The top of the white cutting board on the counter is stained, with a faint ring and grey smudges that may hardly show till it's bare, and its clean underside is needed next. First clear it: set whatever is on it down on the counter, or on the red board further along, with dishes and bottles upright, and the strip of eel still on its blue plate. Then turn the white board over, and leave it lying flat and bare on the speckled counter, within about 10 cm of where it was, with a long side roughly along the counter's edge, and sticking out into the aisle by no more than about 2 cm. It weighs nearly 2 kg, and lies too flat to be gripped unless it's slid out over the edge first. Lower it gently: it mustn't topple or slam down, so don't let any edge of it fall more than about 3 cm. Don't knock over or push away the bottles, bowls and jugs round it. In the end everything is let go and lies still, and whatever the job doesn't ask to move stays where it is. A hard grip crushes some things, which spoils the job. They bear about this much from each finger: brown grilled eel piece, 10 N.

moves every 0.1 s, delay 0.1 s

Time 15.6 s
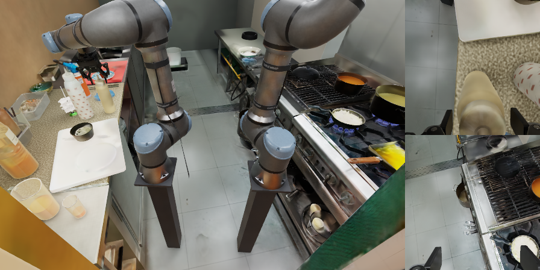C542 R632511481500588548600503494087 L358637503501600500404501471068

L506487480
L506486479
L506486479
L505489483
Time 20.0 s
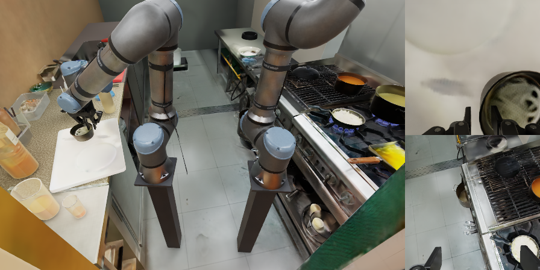C542 R632511481500588548600503494087 L359668446490599498403490480026

L500503500500500500473
L500502500
L500501500499500500488
L501501500499500500493
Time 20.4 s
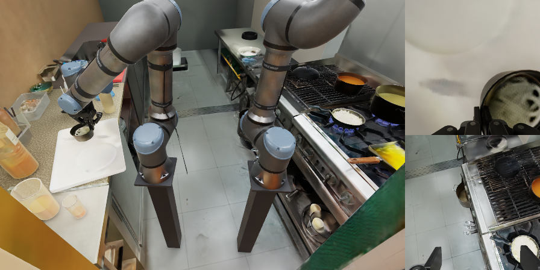C542 R632511481500588548600503494087 L359669446490599498403490480007

L501501500499500500493
L501501500500500500493
hold
hold
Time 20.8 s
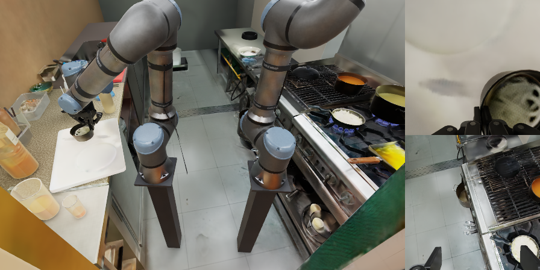C542 R632511481500588548600503494087 L359669446489599498403489480007

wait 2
L501495499
L501489499
L501483499
L500478500
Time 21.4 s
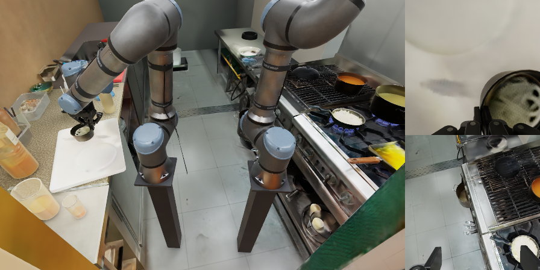C542 R632511481500588548600503494087 L359668446490599498403490480007

L499475500
L499480500
L499485500
L499491500
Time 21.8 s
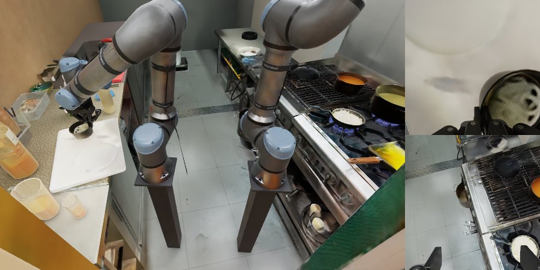C542 R632511481500588548600503494087 L359663446490599498403490480007

L499494500
L499496500
L499497500
L499498500
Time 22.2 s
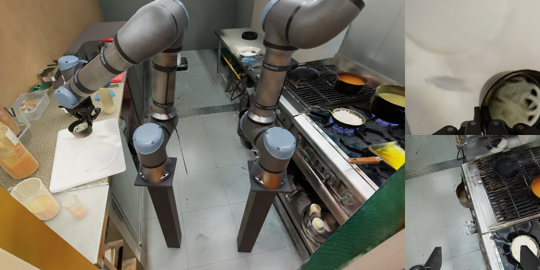C542 R632511481500588548600503494087 L359662446490599498403490480007

hold
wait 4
L493499503
L474494509
L446489518
